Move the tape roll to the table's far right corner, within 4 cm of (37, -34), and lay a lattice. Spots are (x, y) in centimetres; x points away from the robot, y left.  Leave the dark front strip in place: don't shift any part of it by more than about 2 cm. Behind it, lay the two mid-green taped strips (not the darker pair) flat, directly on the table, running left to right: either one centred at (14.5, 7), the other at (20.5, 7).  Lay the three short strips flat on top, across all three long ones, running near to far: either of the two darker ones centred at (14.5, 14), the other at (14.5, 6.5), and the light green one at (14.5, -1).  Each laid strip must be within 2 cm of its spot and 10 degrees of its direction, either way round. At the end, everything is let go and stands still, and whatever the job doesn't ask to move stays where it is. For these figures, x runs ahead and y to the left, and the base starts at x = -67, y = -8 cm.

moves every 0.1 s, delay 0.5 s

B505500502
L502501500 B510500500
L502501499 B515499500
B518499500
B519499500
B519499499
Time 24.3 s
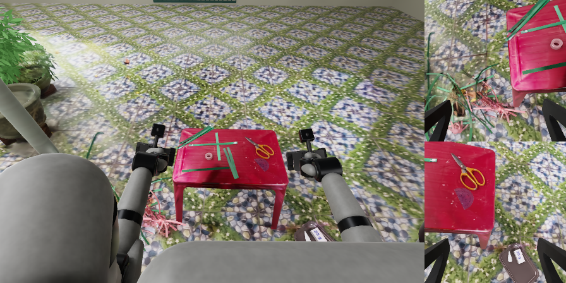C546 R585657381512566574598482500089e572603265 L444654385490566575598521494089e452601268

B519498499
B519498500
B519498500
B520498500
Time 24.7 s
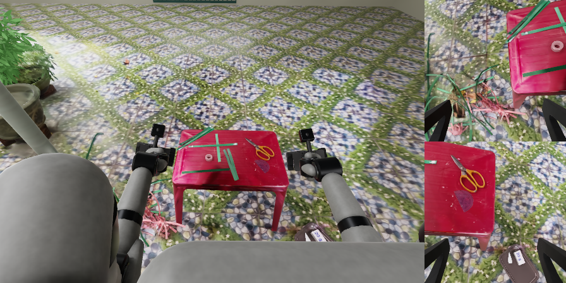C546 R588659382513566574598482500089e574604266 L447656387491566575598521494089e454603269

B520498500
B520498500
B519498499
B519498499
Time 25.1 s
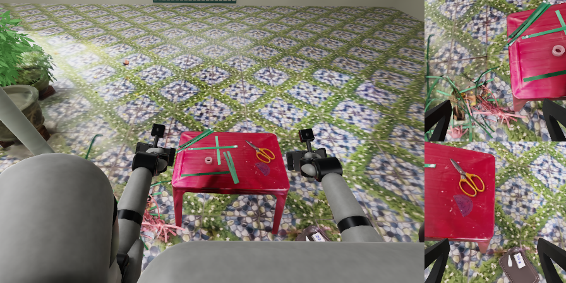C546 R589658383513566574598482499089e575603266 L448655388491566575598521493089e455602271

B519499500
B519499500
B519499499
B519498499
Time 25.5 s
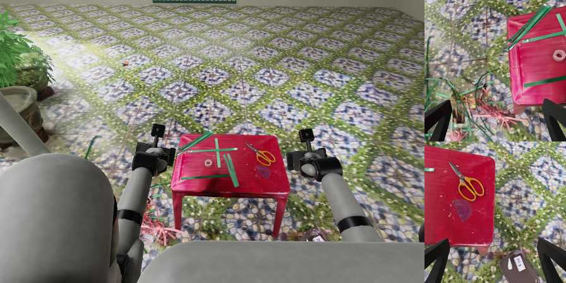C546 R589657384512566574598482501089e577602267 L449654387490566575598521495089e456601270

B519498500
B519498500
B520498499
B520498499
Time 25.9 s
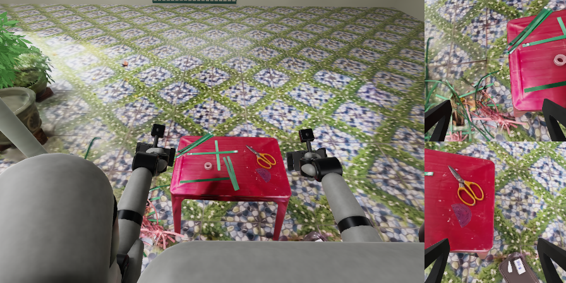C546 R587658385512566574598482501089e574604268 L447656388490566575598521494089e454603271

B520498499
B519498500
B519498500
B519498499
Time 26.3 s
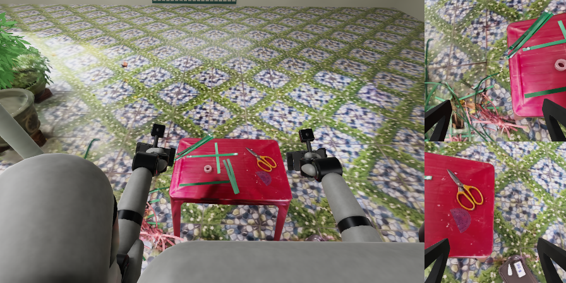C546 R585655385512566574598482501089e573600268 L445652388490566575598521495089e452599270

B519498499
B519498499
B519498499
B519498499
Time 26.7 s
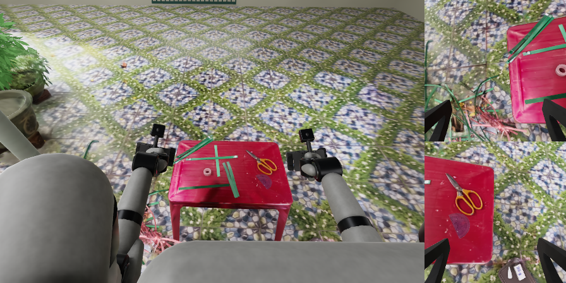C545 R586656383512566574598482501089e574601266 L446653386490566575598521495089e454600268

B519498499
B519499500
B520499500
B520499499
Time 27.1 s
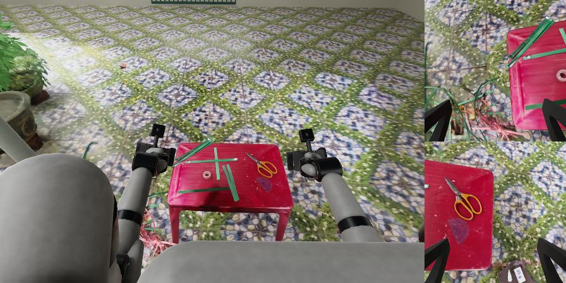C547 R591660381511566574598482501089e579605265 L450657384490566575598521495089e459604266

B520498499
B519498499
B519498499
B519498499
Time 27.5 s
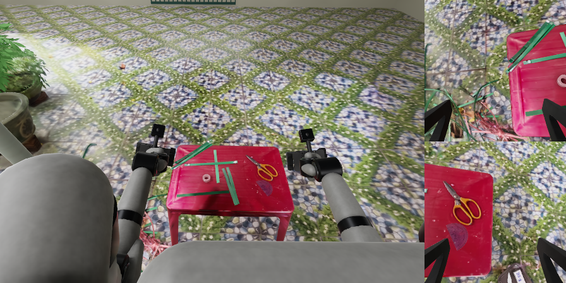C546 R586654383513566574598482499089e572599267 L446651389491566575598521493089e452598271

B519498500
B519498499
B519498499
B519498499
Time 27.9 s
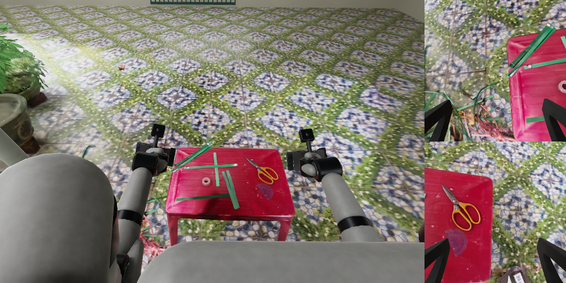C546 R589659384511566574598482502089e578605267 L449656385489566574598521496089e458603268

B519498499
B520498500
B520498500
B520498499
